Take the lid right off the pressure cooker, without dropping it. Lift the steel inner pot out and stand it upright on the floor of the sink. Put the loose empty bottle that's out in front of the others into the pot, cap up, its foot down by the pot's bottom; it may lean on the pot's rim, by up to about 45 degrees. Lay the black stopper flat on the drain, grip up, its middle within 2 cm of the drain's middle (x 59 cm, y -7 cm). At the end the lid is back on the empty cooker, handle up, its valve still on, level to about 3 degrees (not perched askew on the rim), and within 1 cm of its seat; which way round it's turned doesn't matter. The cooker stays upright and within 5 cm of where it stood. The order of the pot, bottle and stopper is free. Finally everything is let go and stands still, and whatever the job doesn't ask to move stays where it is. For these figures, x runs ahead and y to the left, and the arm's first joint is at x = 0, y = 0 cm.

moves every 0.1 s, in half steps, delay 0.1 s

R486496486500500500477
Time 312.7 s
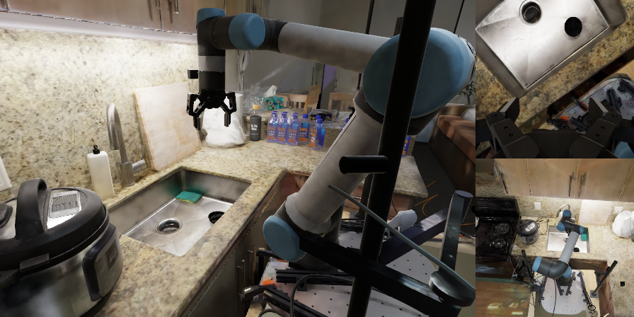C522 R482556439498600500589502546085

R472494472500498500477
R446488447502496501477
R424484425502494501490
R397478400504492501486
R377472379504492501500
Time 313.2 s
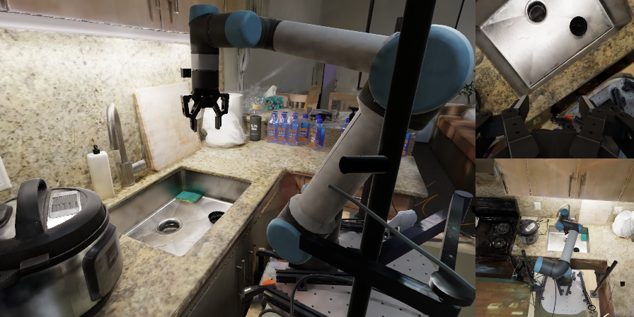C522 R477554434497600500588502547062

R363470365504490501500
R356468356504490501500
R351468352506490500500
R350468350506490500500
R351470348506490500500
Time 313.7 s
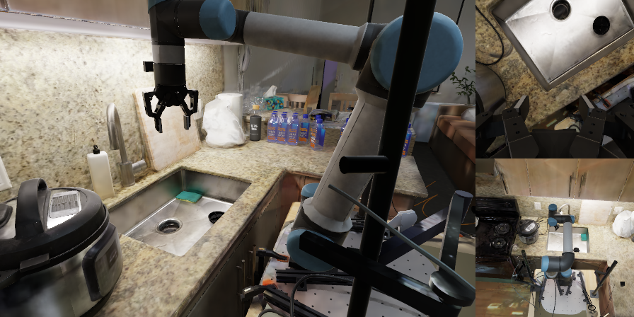C522 R459550417497600502586502551062

R352472346504490501500
R353476342504490501500
R354480340504490501500
R357486337504490500500
R361490334504490500500
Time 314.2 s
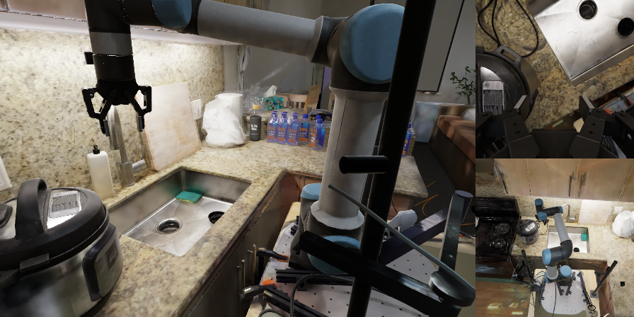C522 R434544392495600505583501556062

R370496342504492500500
R382500351504492500500
R403502374503494499500
R422504397
R450506431
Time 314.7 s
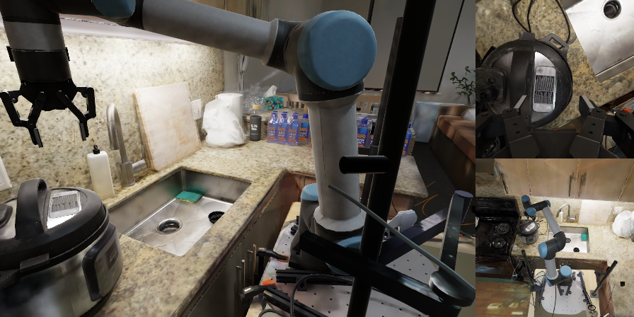C522 R416543371495600506581501559062

R470506456
R485506477
R494506489
R498506495
R499506497
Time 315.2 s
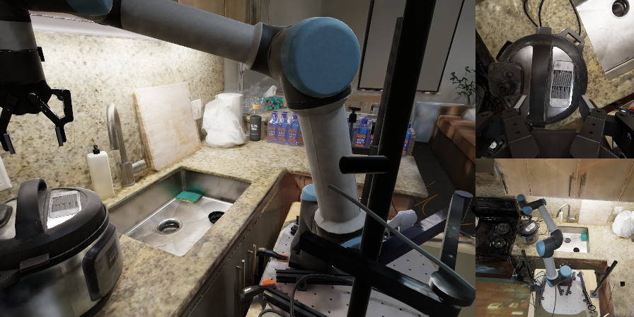C522 R410543363495600506580500560062

R499504497
hold
hold
hold
hold
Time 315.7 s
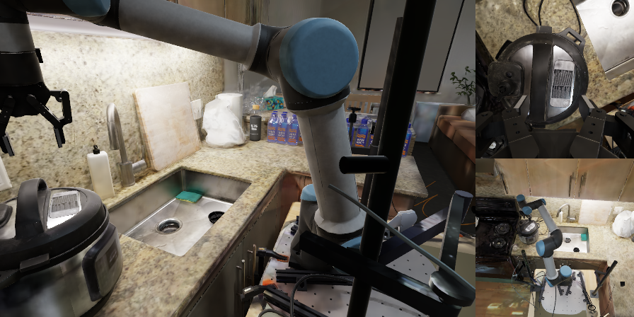C522 R410544362495600507580500560062

hold
R489518496498502499500
R478538489494506498500
R466562483491508495500
R457582477488512491500
R461584478488510491500
R468582483490508494500
R478574489493506495500
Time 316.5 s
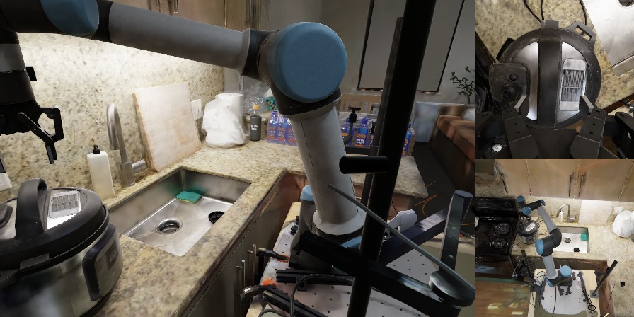C522 R406551360498600503582500557062

R487568495494504498500
R493552497
R496536499
R498522499
R499512502
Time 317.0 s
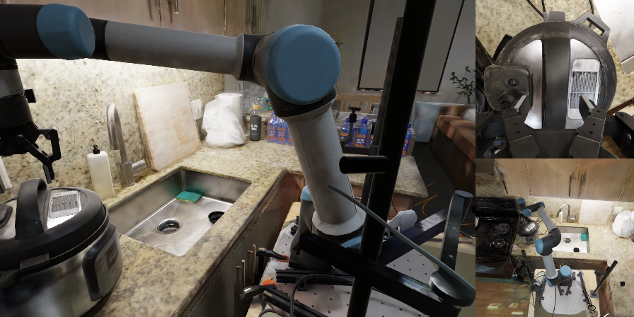C522 R403561359500600500583500555062

R499508502
R501504503
hold
hold
hold
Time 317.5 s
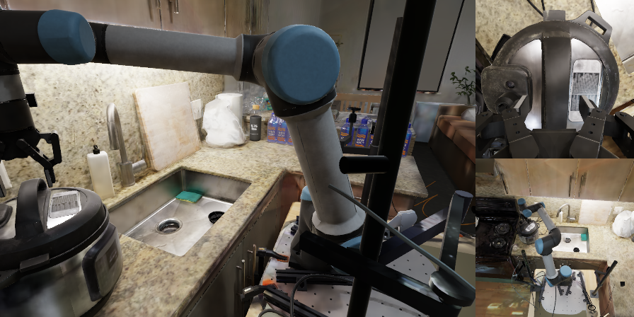C522 R403562359500600500584500555062

R500496500
R500494500
R501494498
R501494498
R500496500
R500496500
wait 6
R500500500501500498460
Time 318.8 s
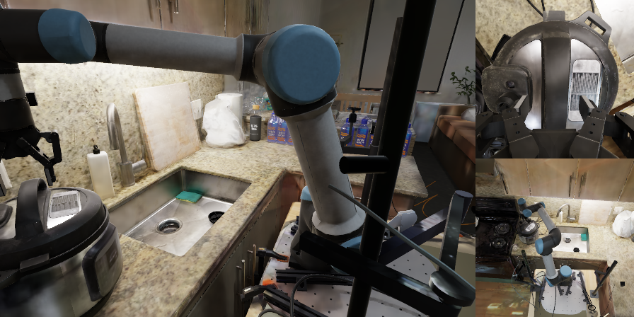C522 R403562359500600500584500555062

R500500500501500498460
R500500500500500500460
hold
R498506499500500500460
R498506499500500500462
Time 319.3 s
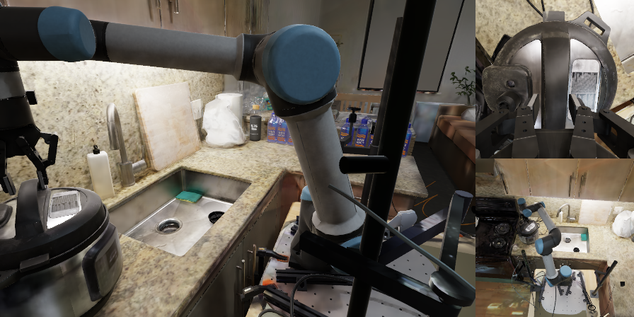C522 R403561359500600500584500555033

R500506500500500500472
R500506500500500500472
R500506500500500500472
R500506500
R498506499
R498506499
R498506499
R500506500501492498490
R500506500501482498490
R500506500501472498490
R498506499501464498490
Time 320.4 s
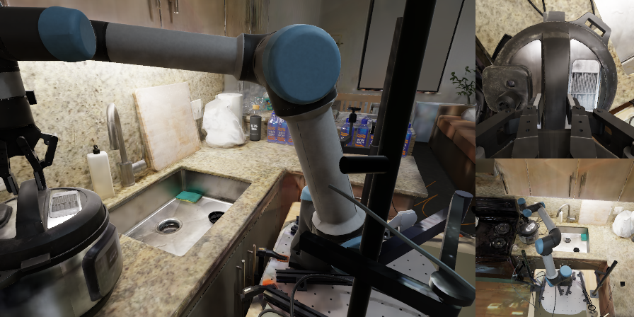C522 R403561359500600500582500557028

R499506497500460500490
R499506497500458500490
R501506498500462500490
R500506500500466500490
R500506500500476500490
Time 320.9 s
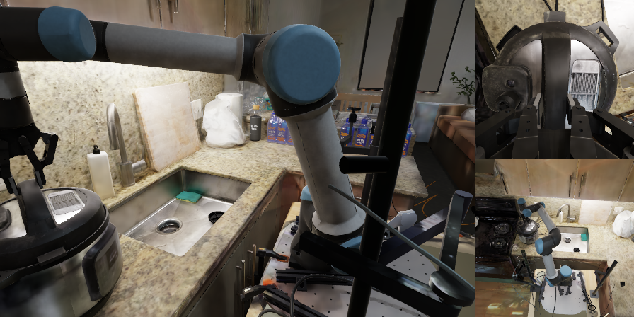C522 R403561359500600500569500572028

R500504500499484497490
R500482500499490497490
R501458498
R509438504
R517422507
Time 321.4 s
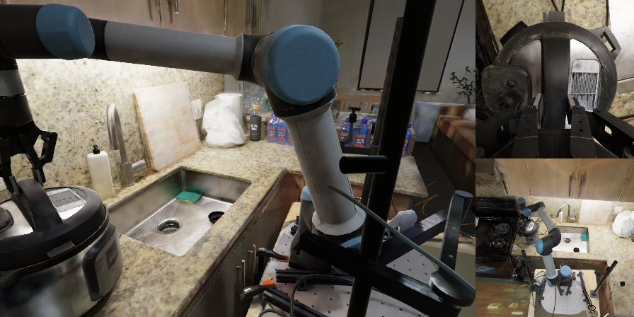C522 R403560359500600500563500578028

R533430515
R548442521
R542458519
R531470514
R520480510
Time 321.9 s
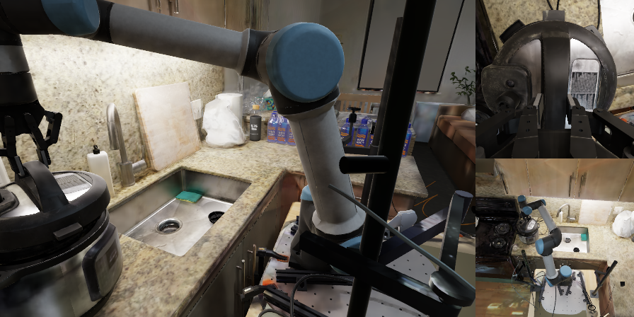C522 R407551361501600500562499578028

R510486506
R507490505
R506492502
R504494501
R502494501
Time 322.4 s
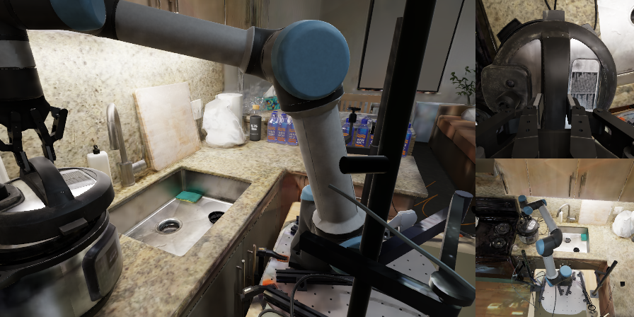C522 R409550361501600500562499578028

hold
hold
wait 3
R512500518
R524500537
R549502573
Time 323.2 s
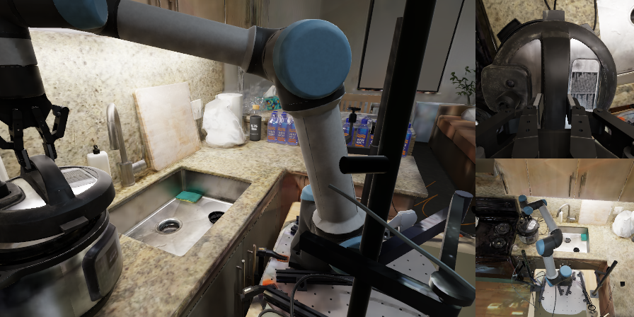C522 R409549362501600500562500578028

R571502605
R593502637
R608502658
R619504673
R625504680
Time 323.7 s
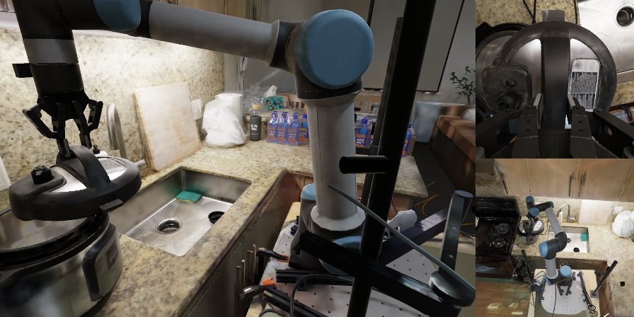C522 R420549378500600500562500578028

R626508684500502500490
R625510686
R622516689500506500490
R619520692500508500490
R615524695500510500490
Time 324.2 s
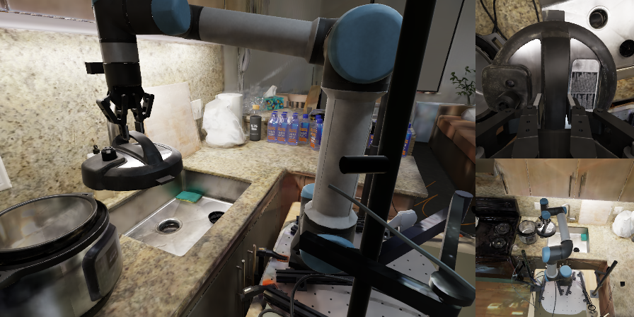C522 R439549407500600500563500578028

R613528696500512500490
R607534698500514500490
R603538699500518500490
R598544701500520500490
R593548701500522500490
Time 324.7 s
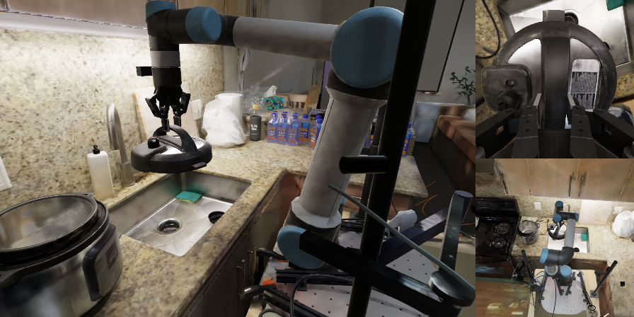C522 R454553434500600500567500574028

R591550703500524500490
R589552702500524500490
R588554704500524500490
R588554704500524500490
R588556704498524499490
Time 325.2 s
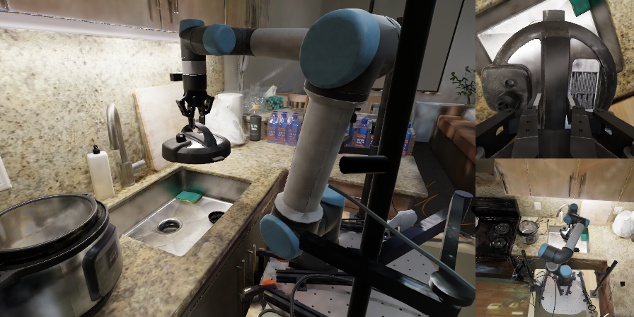C522 R468560467499600500577500564028

R587558706498526499490
R587562706498524499490
R586564705498524499490
R586568705498522499490
R584574702500520500490
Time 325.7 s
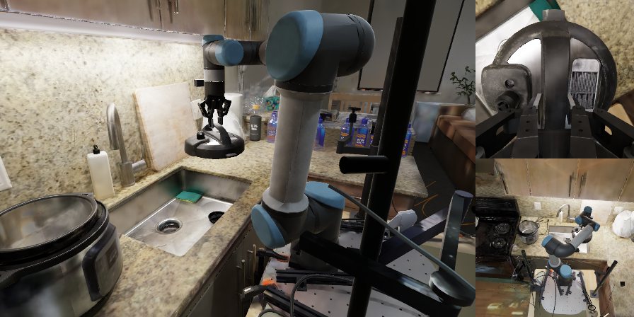C522 R481568498500600500584500554028

R583582702500518500490
R581588699500516500490
R578598696500512500490
R577604693498510499490
R574610685498506499490
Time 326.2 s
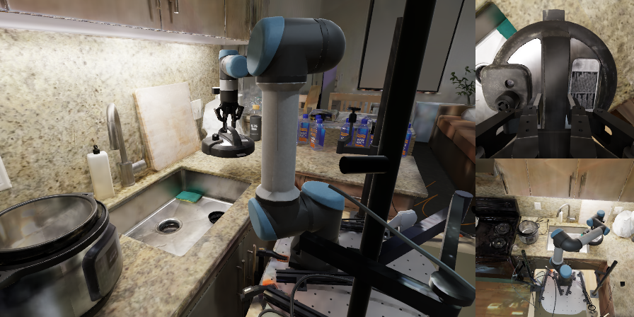C522 R493579528500600500589500546028

R570614678
R559608647
R548602619
R534592584
R523582556
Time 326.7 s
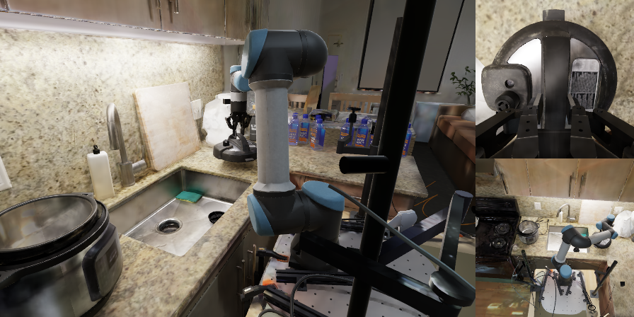C522 R503594552500600500590500544028

R513576533
R507572520
R503558510
R503542503
R502530501
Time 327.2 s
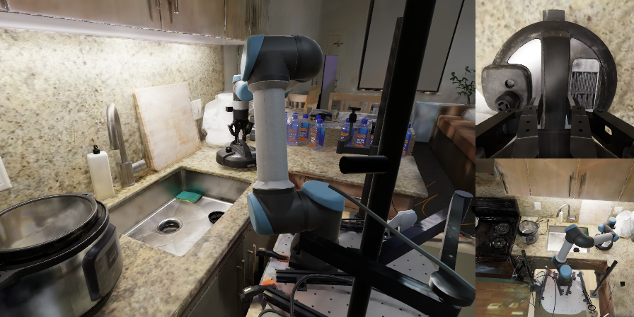C522 R505604557500600500590500544028

R503520499
R501516498
R501514498
R501512498
R501508498
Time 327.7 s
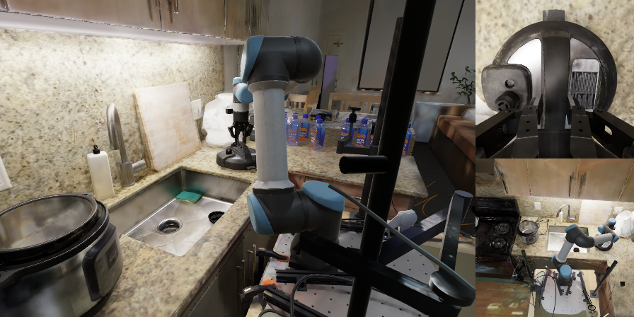C522 R505606558500600500590500544028

R500504500
hold
hold
hold
hold
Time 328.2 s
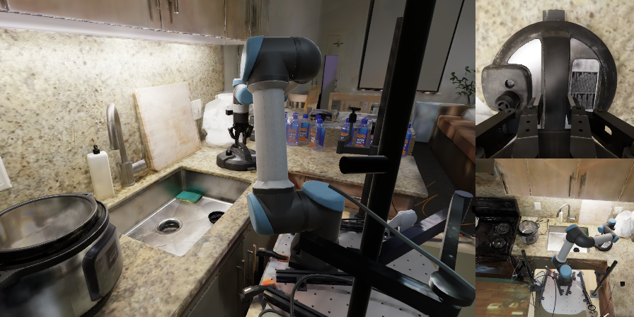C522 R505608557500600499590501544028

hold
R500496500502502501521
R500496500502502501521
R500496500502502501521
R500496500502500501521
R499470497500500500520
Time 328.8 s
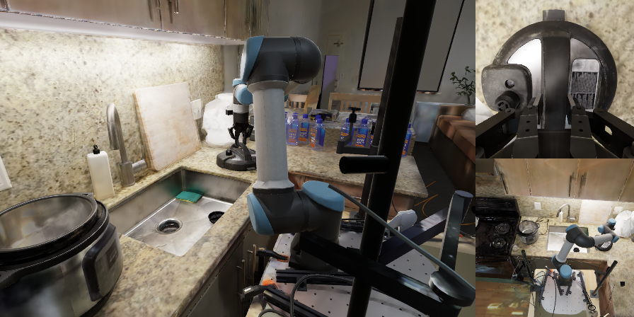C522 R505607558500600500590500544036

R500448496500500500505
R489432468500504500484
R478424440500508500484
R460442394500516500484
R445462354498522499490
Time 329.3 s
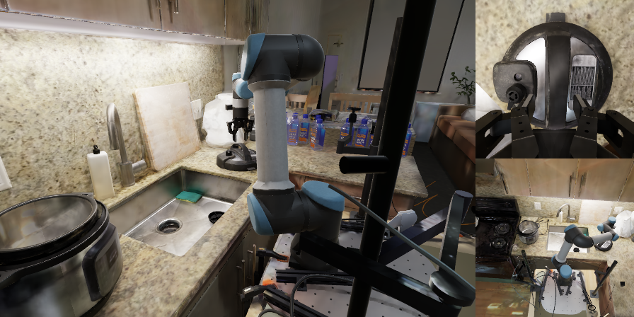C522 R505601556500600500590500543048

R435484325498526499493
R428498305498528499500
R426518298498534499500
R427534296498538499500
R429562303498548499500
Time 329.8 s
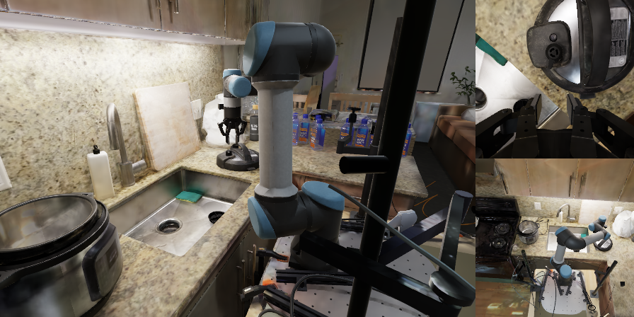C522 R494597530500600500596500529033

R432586311498554499500
R440618329498564499500
R446642346500570500500
R453664366500574500500
R459680379500576500500
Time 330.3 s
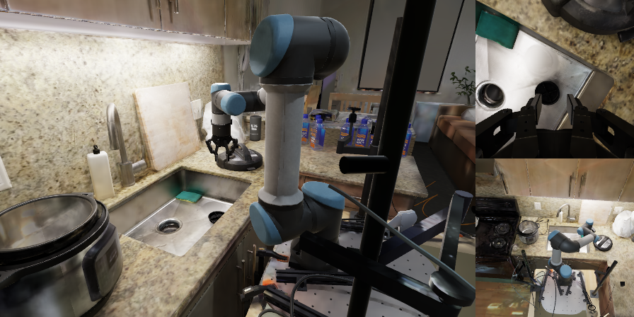C522 R484610503500600500600500500033

R469680404498566499500
R477674422498556499500
R485648445498538499500
R493622463498524499500
R497584475496512499500
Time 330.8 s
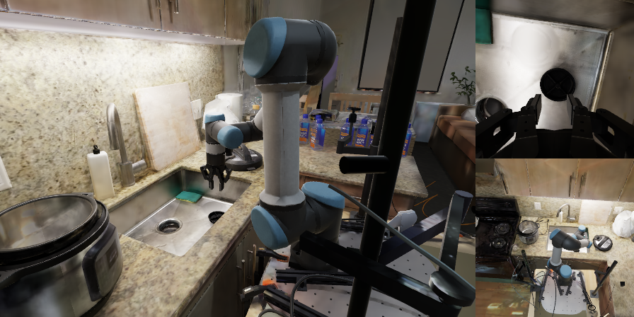C522 R479634490499600501595501468033

R499556485496506499500
R502534490
R501520492
R503514493
R502510494
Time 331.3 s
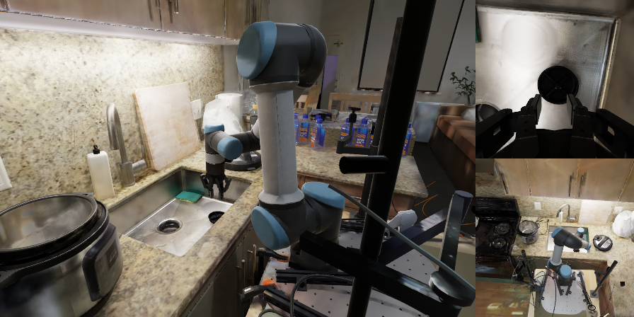C522 R479642488499600501593501464033

R502510494
R501506496
R499504497
hold
hold
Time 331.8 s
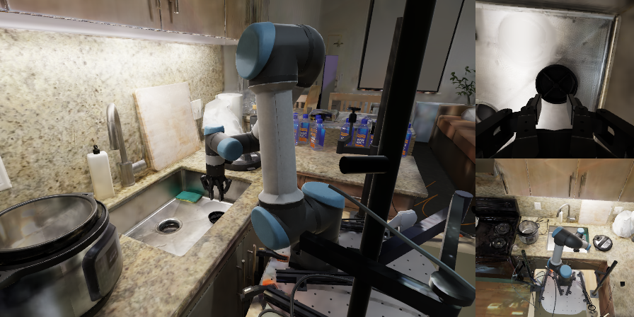C522 R479643488500600499593500464033

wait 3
R502520501
R504544501
R506568500
R509588499
R509584499
R507576498
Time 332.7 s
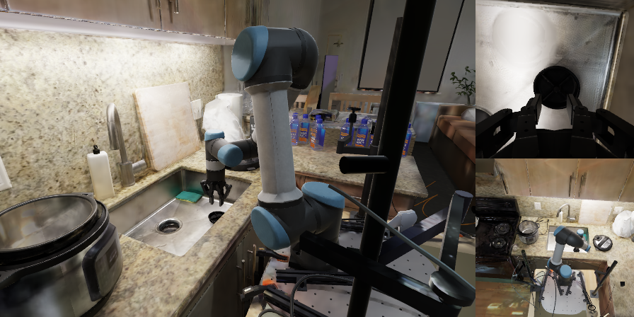C522 R479650488500600499593500464033

R505564498
R504556500
R503550499
R503548499
R503536499
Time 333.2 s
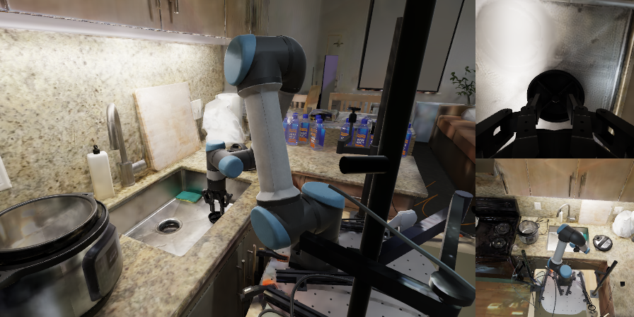C522 R480660487500600500593500464033

R503526499
R503514499
R503508499
R503504499
R503504499
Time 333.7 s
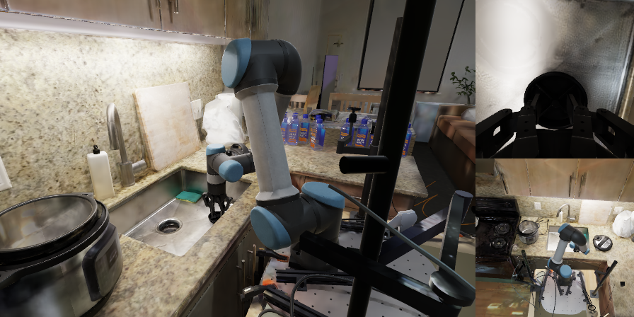C522 R480663487500600500593500464033

R502504501
R502504501
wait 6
R502500501500500500467
R502500501500500500467
R502500501500500500467
hold
R502500501500500500476
